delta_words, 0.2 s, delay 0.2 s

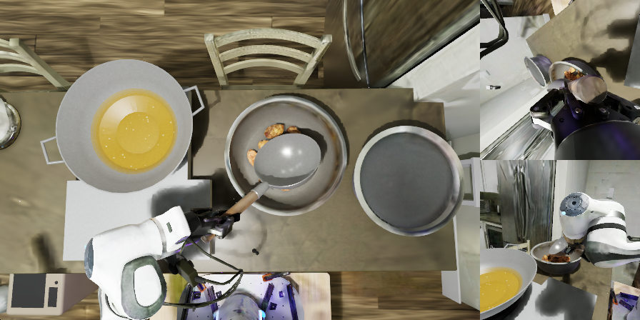R -28 765 -69, 74 65 17, -66 69 28, 31. Camera 1011, -1 99 10, 100 1 0

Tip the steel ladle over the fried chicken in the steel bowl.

R right 13 up 30 away 8 tipnear 14 ccw 6 tipright 17 close 31
